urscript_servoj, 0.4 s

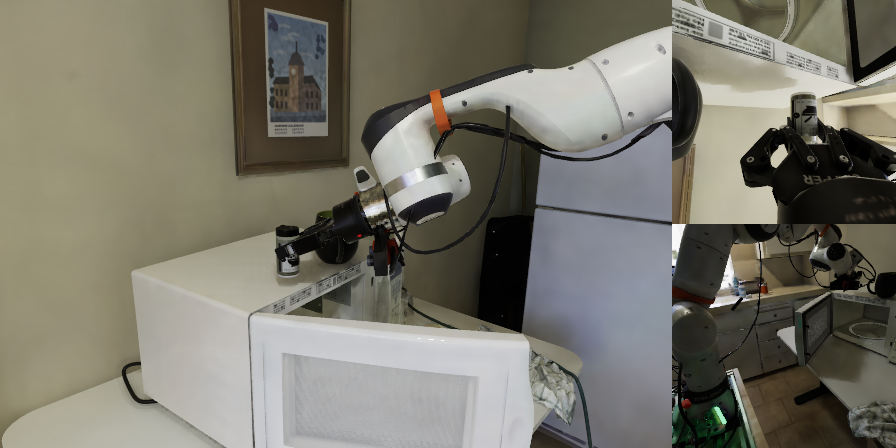R joints 12 28 8 -89 95 169 -106, 816 239 382, 75 50 -43, -55 84 1, 43. Camera 240 738 602, 65 -72 -22, -74 -67 1
servoj([0.2009, 0.4967, 0.1429, -1.5551, 1.6553, 2.9474, -1.8432])
rq_move(130)

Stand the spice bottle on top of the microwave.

servoj([0.2387, 0.6264, 0.1372, -1.4035, 1.6023, 3.0106, -1.7791])
rq_move(245)
